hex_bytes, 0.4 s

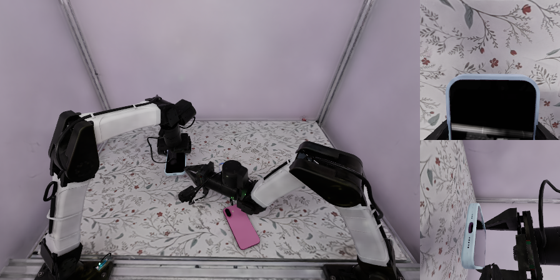R -86 524 464, -85 4 52, -4 -100 1, 0. L -139 540 562, -3 96 29, 100 1 7, 75. Camera 651, -1 65 76, 100 2 0

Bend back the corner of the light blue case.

7EC7A38187F68227ECFFF800800800800800800A51
